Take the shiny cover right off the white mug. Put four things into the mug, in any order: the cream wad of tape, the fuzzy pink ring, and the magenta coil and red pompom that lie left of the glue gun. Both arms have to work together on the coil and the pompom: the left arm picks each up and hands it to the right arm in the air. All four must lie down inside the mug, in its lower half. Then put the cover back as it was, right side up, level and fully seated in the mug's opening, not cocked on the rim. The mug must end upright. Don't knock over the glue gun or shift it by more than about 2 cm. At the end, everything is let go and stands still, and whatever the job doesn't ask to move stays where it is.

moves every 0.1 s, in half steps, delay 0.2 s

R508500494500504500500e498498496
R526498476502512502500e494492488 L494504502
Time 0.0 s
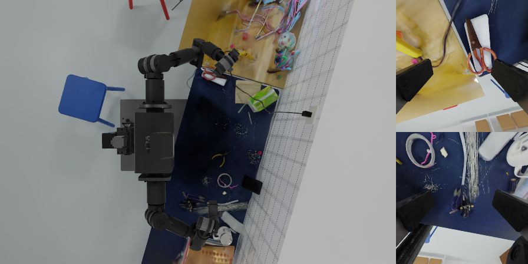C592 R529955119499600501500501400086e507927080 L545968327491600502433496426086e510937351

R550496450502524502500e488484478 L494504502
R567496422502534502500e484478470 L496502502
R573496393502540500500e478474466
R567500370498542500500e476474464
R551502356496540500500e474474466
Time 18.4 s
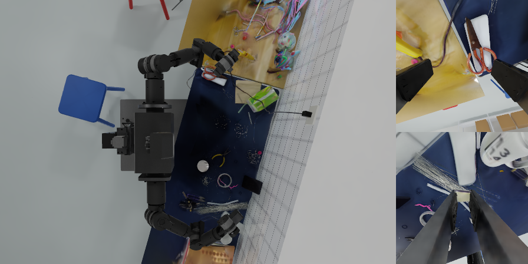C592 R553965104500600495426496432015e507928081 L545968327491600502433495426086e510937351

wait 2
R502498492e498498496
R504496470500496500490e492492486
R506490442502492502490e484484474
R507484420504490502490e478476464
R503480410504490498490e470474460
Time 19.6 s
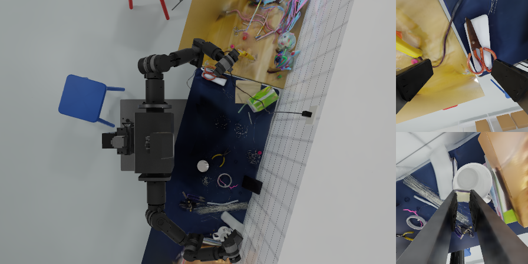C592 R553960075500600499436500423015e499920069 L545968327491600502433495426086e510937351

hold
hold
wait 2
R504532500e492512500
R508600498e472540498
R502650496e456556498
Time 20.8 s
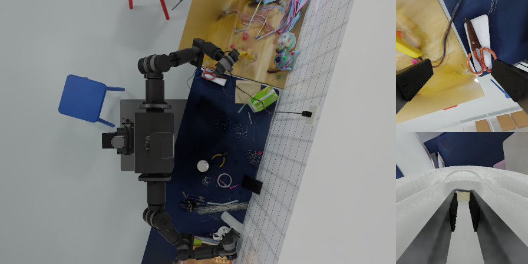C592 R553985072500600500436500423015e490929067 L545968327491600502433495426086e510937351

hold
R500500500500498500514
R500500500500498500511
hold
hold
hold
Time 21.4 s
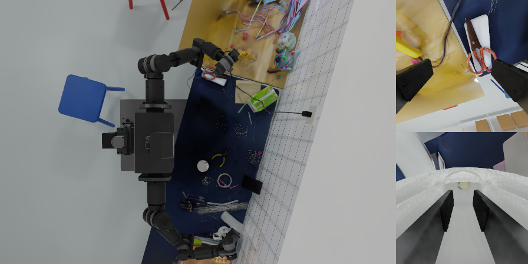C592 R553985073500600500436500423027e490928067 L545968327491600502433495426086e510937351

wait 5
R502470502e510490500
R502402504e530466500
R500354504e542446500
R494378502e532454500
R496450500e512480500
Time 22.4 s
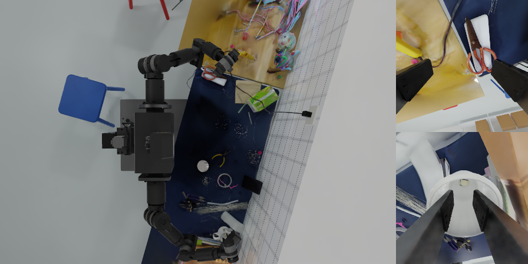C592 R553967073500600500437500423026e493924067 L545968327491600502433495426086e510937351

R500490500
hold
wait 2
R508504510498500500500e506502506
R530514538492496498500e526508522
R557524576484488496500e550512546
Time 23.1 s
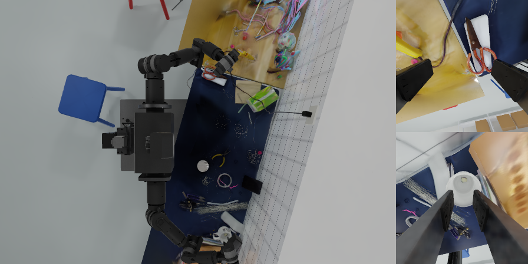C592 R553960073501600499437500422026e498920069 L545968327491600502433495426086e510937351

R577528613480484492500e567516570
R587528647476480486500e575518591
R589520683476472478500e577516611
R580510709480468472500e569514623
R560498718486468468500e555508624
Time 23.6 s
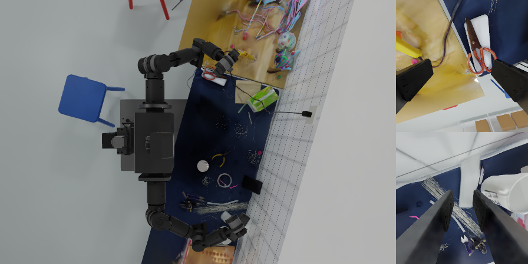C592 R571967102510598483446491416026e512923085 L545968327491600502433495426086e510937351

R538488716490468466500e541504620
R519482694496472468500e527502606
R503482652500478476500e515500582
R497488594500486486500e508498550
R498496536500494496500e502500520
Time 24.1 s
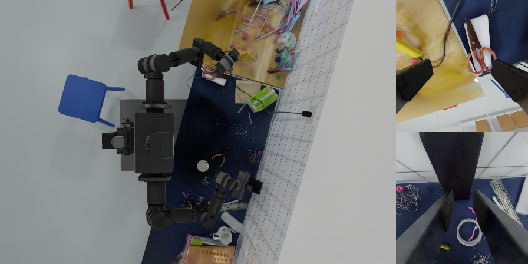C592 R582965156543588481469495405026e524925114 L545968327491600502433495426086e510937351

R500498506
hold
hold
hold
R504504506500498498500e500502502
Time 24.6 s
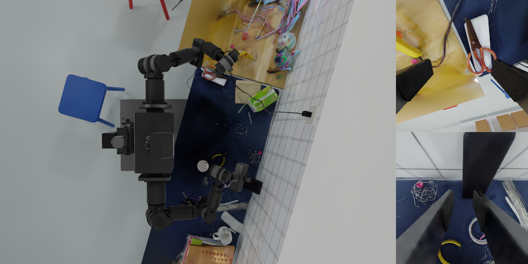C592 R582964165547587484473497404026e525925121 L545968327491600502433495426086e510937351

R516514522502494496500e498504508
R532528544502490492500e498506516
R544536560502488490500e498508526
R551542572502482488500e496510530
R555546580502478484500e494512532
R553544582502476482500e494512532
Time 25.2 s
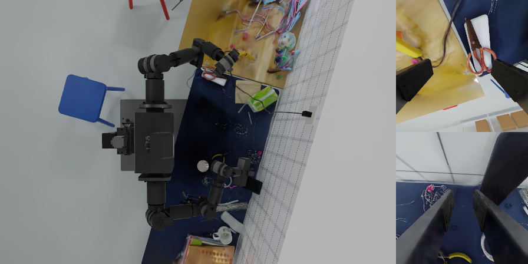C592 R592970177556582491483501401026e524926125 L545968327491600502433495426086e510937351

R549540582500474482500e492512534
R541534576498476482500e492512532
R530526566498478484500e494508528
R520520550498482490500e494506518
R512512528498490494500e496504512
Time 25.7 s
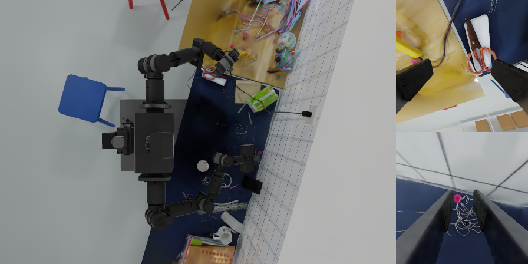C592 R603979196568573503503502400026e523929132 L545968327491600502433495426086e510937351

R504504512e498502504
hold
hold
hold
hold
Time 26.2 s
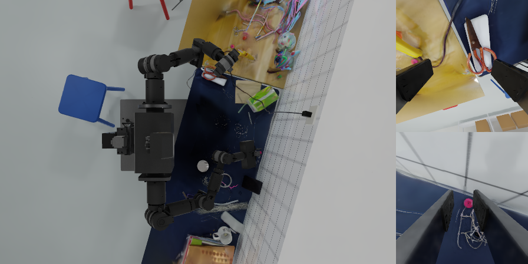C592 R606981202571570507510500400026e522930135 L545968327491600502433495426086e510937351

R502502510502500500508
R504506522502500500508
R504508528
R504506528
R504506528e486510536
R504508526e484510536
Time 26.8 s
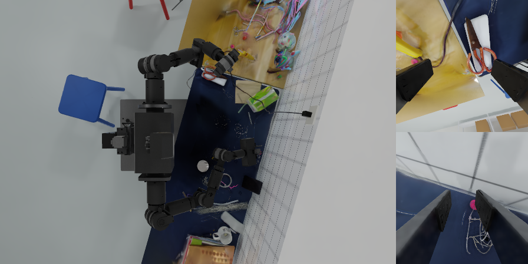C592 R606983206571570508510501401033e521930140 L545968327491600502433495426086e510937351

R502508528
R502504522
R504512506
R508520492
R508524488
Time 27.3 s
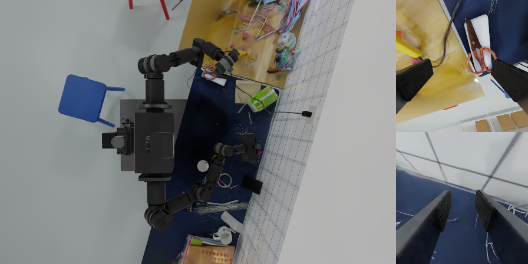C592 R608985212571570508510501401033e519931147 L545968327491600502433495426086e510937351

R504518490
R502512484
R502510478
R504512472
R502510478
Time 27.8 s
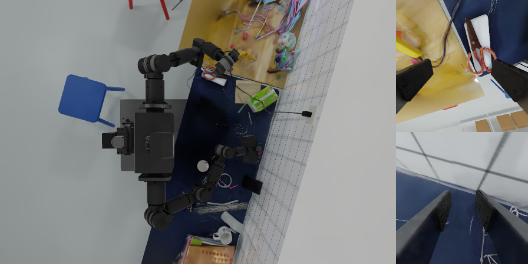C592 R609990207571570507510500400033e518932145 L545968327491600502433495426086e510937351

R502516488
R500522496
R500512500
hold
R498500512
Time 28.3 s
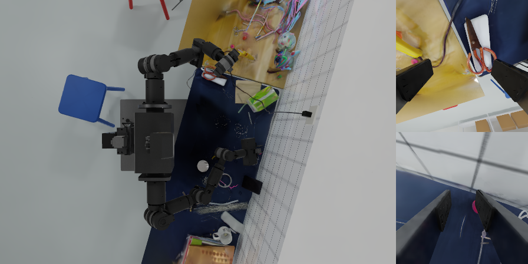C592 R610993205571570508510501401033e518934143 L545968327491600502433495426086e510937351

R496500524
R494500528
R494500528
R496500528
R496500528
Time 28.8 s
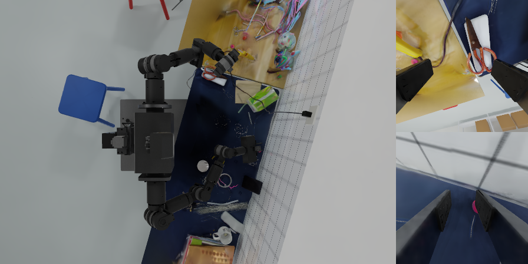C592 R609993210571570507510500401033e517933148 L545968327491600502433495426086e510937351

R494500528
R494500528
R496500528
R498498516
R498496504
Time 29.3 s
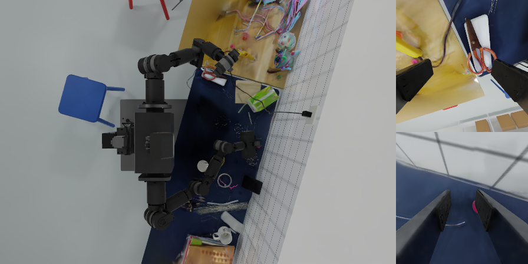C592 R608993216571570507510500401034e515932154 L545968327491600502433495426086e510937351

R500486500
R500476500
R500480500
R502492492
R500498486
